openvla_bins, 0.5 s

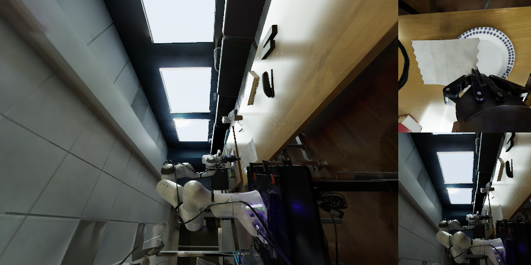R 376 251 1247, 100 -2 -3, 4 54 84, 9. Camera 414, -100 1 3

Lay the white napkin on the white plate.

139 151 165 128 128 128 0
